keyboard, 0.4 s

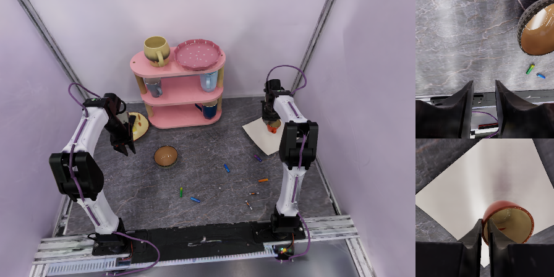R 283 834 680, 12 89 44, 99 -8 -9, 6. L -328 767 475, 13 99 5, 97 -14 22, 26. Camera 925, -1 82 57, 100 1 0

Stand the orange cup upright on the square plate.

R> f9 x6
